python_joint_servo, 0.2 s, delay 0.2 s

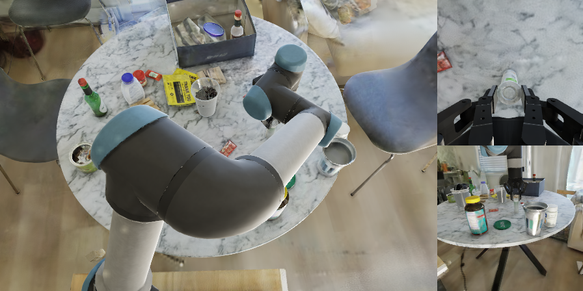R joints -218 -61 93 -122 -90 -68, 585 -294 96, 0 0 -100, 50 -87 0, 32. Camera 60 -114 943, 46 0 -89, -1 -100 0
arm.servo_j([-3.812, -1.058, 1.618, -2.131, -1.574, -1.193])
arm.gripper.move(0.032)

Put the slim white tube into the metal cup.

arm.servo_j([-3.817, -1.079, 1.601, -2.092, -1.573, -1.201])
arm.gripper.move(0.000)
